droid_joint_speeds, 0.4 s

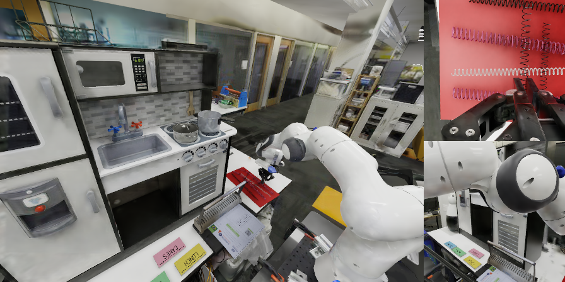R joints -29 79 -15 -63 33 128 36, 545 -406 65, 0 22 -98, 100 -6 -2, 9. Camera 79 524 907, 66 -58 -48, -63 -77 6

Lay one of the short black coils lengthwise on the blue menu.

[0.01, 0.01, -0.01, 0.01, 0.02, 0.00, -0.01, 1.00]
